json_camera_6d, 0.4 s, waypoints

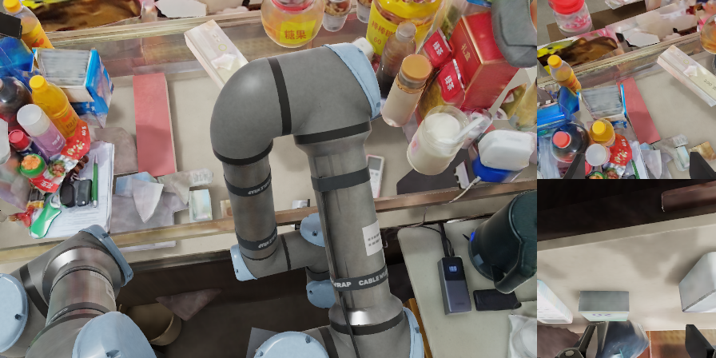R 142 64 1338, 8 -56 83, -100 -9 4, 76. L -412 -225 783, 12 -8 99, 98 17 -10, 87. Camera 1303, 0 -40 -92
{"right": {"position": [0.142, 0.064, 1.338], "rotation": [-0.054, 0.827, 0.560, -0.995, -0.089, 0.036], "gripper": 0.076}, "left": {"position": [-0.412, -0.225, 0.783], "rotation": [0.163, -0.982, -0.100, 0.980, 0.173, -0.101], "gripper": 0.087}}

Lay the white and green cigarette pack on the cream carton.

{"right": {"position": [0.180, 0.055, 1.342], "rotation": [-0.057, 0.832, 0.553, -0.995, -0.092, 0.036], "gripper": 0.076}, "left": {"position": [-0.412, -0.225, 0.783], "rotation": [0.163, -0.982, -0.100, 0.980, 0.173, -0.101], "gripper": 0.087}}
